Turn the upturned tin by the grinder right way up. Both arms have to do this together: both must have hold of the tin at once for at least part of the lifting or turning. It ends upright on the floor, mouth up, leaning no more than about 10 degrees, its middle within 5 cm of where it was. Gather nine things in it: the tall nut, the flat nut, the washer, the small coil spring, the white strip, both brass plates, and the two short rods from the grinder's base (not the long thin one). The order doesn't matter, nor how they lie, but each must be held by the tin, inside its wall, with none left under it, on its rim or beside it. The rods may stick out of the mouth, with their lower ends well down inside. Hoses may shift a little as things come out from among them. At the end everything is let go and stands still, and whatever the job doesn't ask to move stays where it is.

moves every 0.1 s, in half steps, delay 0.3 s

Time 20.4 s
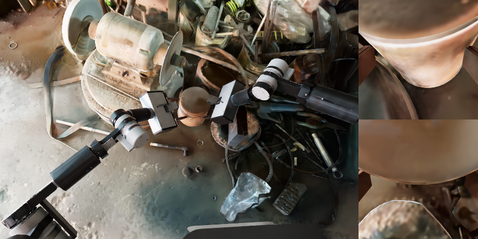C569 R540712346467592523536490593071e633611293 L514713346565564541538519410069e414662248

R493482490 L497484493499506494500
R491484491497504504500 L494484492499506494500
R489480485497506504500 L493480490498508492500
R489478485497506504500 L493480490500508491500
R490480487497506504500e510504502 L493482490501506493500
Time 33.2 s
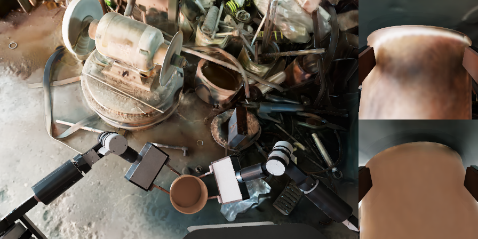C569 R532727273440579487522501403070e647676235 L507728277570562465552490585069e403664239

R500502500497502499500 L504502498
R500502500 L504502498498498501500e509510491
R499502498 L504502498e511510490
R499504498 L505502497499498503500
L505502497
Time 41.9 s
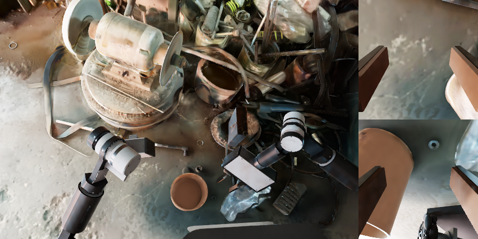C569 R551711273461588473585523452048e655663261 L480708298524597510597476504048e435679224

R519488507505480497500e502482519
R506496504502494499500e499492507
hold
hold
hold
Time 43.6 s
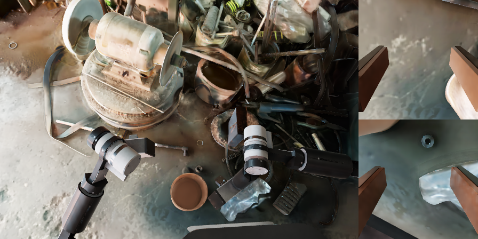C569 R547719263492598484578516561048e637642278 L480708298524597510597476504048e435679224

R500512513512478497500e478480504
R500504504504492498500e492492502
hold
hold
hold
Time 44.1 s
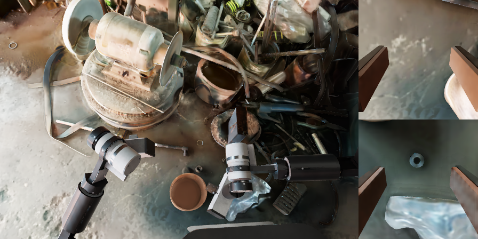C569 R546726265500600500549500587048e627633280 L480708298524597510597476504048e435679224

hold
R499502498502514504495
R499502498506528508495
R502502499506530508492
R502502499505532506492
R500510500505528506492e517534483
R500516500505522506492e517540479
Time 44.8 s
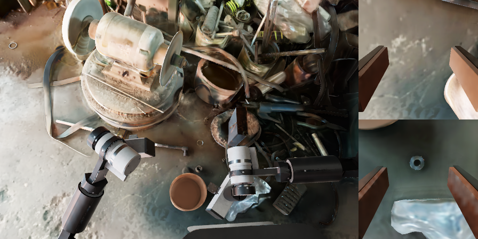C569 R546727265496600503560500580043e629635280 L480708298524597510597476504048e435679224

R499520498502512504493
R498522501
R498524501
R500522500
R500514500e504520485
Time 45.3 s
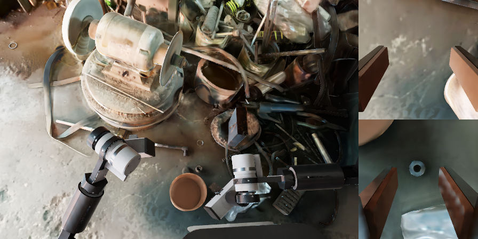C569 R546731266492599508574500567030e632641276 L480708298524597510597476504048e435679224

R498512501e503522483
R499516498
R500516500
R500508500
R500504500
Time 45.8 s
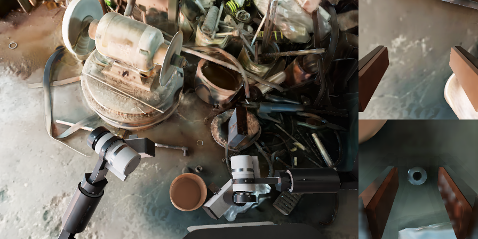C569 R545735266492599508574500567030e632645274 L480708298524597510597476504048e435679224

R500504500e503516488
R500504500e504518485
R500506500
R500502500500500500495
R500500500500500500495
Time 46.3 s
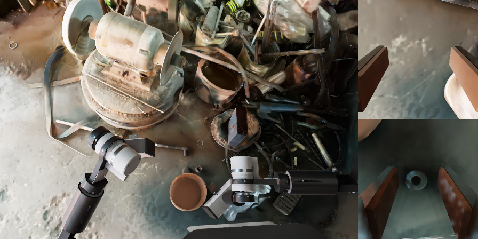C569 R545737266492599508574500567030e633647272 L480708298524597510597476504048e435679224

R500500500500500500492
R500500500500500500492
R500500500500500500492
R500500500500500500492
R500500500500500500493
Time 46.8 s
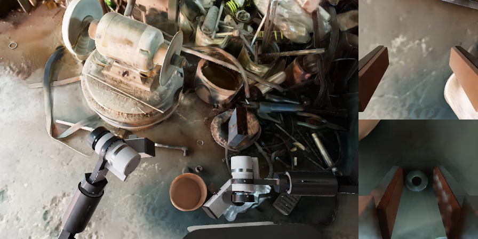C569 R545738266492599508574500567021e633648271 L480708298524597510597476504048e435679224

R500500500500500500494
R500500500500500500495
R500500500500500500495
R500500500500500500495
hold
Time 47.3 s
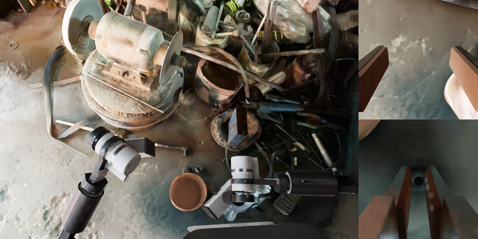C569 R545738266492599508574500567008e633648271 L480708298524597510597476504048e435679224

hold
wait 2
R500488500500500500506
R500476500
R498474501
R498474501
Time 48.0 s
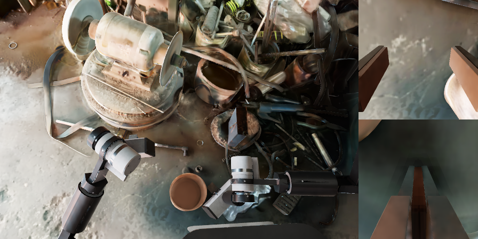C569 R545737266492599508574500567000e633648271 L480708298524597510597476504048e435679224

R501484502e503506496
R501496502e503510492
hold
hold
hold
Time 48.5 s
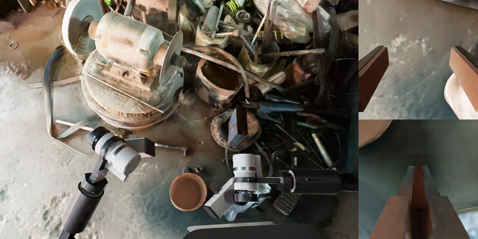C569 R545732266493599508574500567000e633647272 L480708298524597510597476504048e435679224

R500500500500500500528
R500500500500500500528
R500500500500500500509
hold
hold
hold
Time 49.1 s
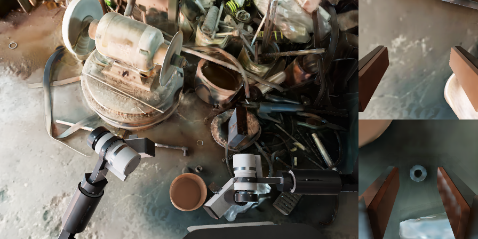C569 R545732266492599508574500567028e633647272 L480708298524597510597476504048e435679224

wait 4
R502510499499500498500
R503518501496498497500
R502514499
R502514499
R500516500499500498500
R500516500
R499508498e502516486
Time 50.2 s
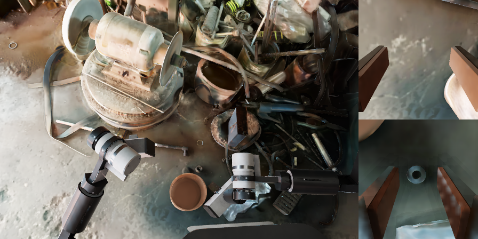C569 R546735266494600506574501568028e633648271 L480708298524597510597476504048e435679224

R502504499e505516487
R500504500
R500504500
R500504500
R500502500500498500495
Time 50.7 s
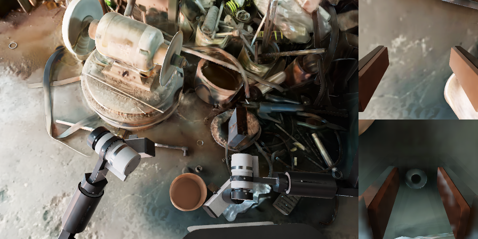C569 R546737266494600506574500568028e633650269 L480708298524597510597476504048e435679224

R500502500500498500495
R500502500500500500492
R500500500500500500492
R500500500500500500492
R500500500500500500492
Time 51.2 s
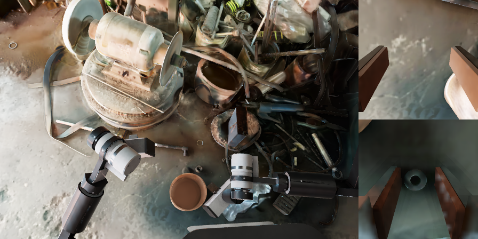C569 R546738266494600506573500568023e633651269 L480708298524597510597476504048e435679224

R500500500500500500493
R500500500500500500494
R500500500500500500495
R500500500500500500495
R500488500500500500506
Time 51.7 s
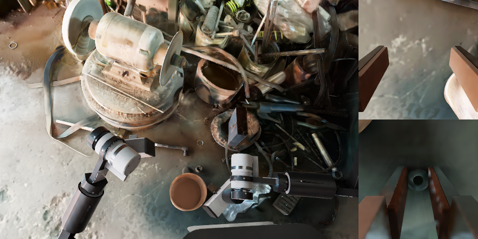C569 R546738266494600506573500568015e633651269 L480708298524597510597476504048e435679224

R500476500
R498472501e504502498
R500472500e504504498
R499486498
hold
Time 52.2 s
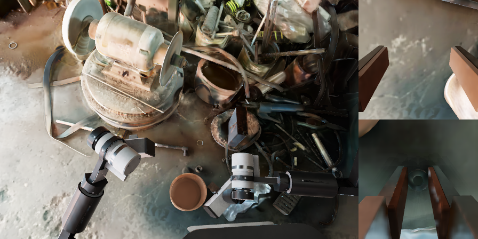C569 R546735266495600506573500568015e633650269 L480708298524597510597476504048e435679224

hold
hold
R500482504501498502500e506494508
R502434510500490504500e515476528
R509386514502480508500e527458549
R518368514504476509500e534448555
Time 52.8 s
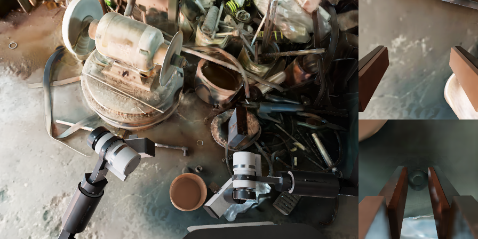C569 R546730266494600506573500569015e635648271 L480708298524597510597476504048e435679224

R525380510505476506500e530448550
R520422506506484504500e522464532
R508470503504494503500e508486512
hold
hold
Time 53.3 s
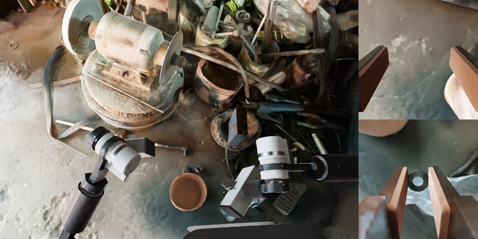C569 R550703268487599506559502581015e640640281 L480708298524597510597476504048e435679224

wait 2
R491498500500496500500e493498499
R468490502502486504500e480492500
R439480502502474508500e467484500
R421472502502464510500e456478501
R412468501506462513500e451476499
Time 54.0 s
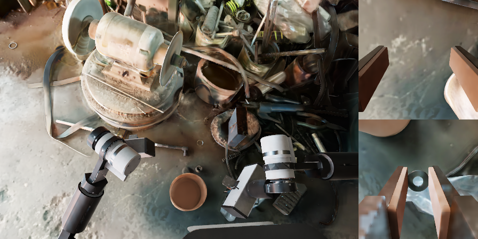C569 R548700268485599507553502585015e639637282 L480708298524597510597476504048e435679224

R411466500509462514500e452476496
R421466497508464512500e455476494
R437472497506472508500e463480495
R462482498504484505500e477488498
R487492500e493496499
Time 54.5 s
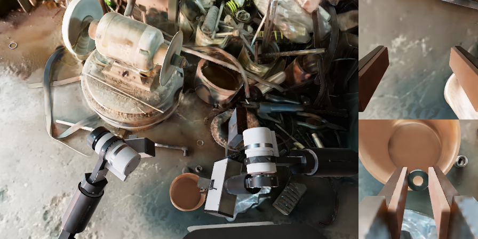C569 R525692268472596504519501598015e629632282 L480708298524597510597476504048e435679224

hold
hold
hold
hold
R493518503e498512492
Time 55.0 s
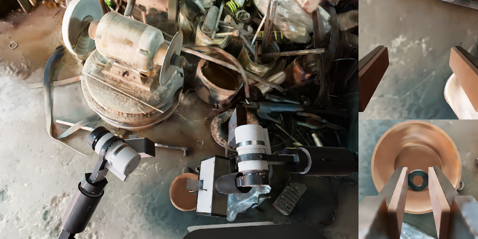C569 R520689268469595504512500599015e624631280 L480708298524597510597476504048e435679224

R474566510499502503500e490540469
R461618512e483566446
R469648504e478576431
R484640490498500496500e481566432
R497594484e487540453
R499536489e496516482
R501506497
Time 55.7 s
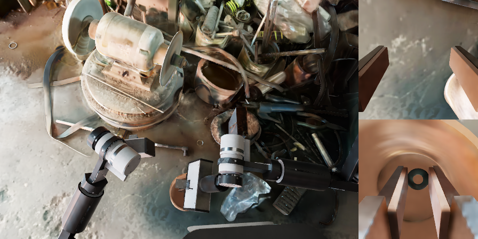C569 R512719271469595504513500599015e621643269 L480708298524597510597476504048e435679224

hold
hold
hold
R500500500500498500514
R500500500500498500509
hold
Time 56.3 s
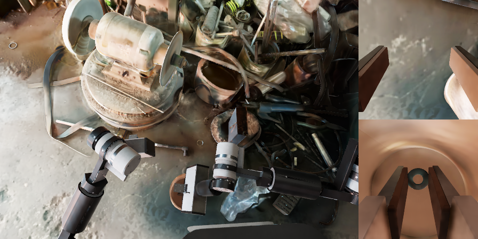C569 R512724270469595504513500599015e619647265 L480708298524597510597476504048e435679224

hold
hold
hold
hold
hold
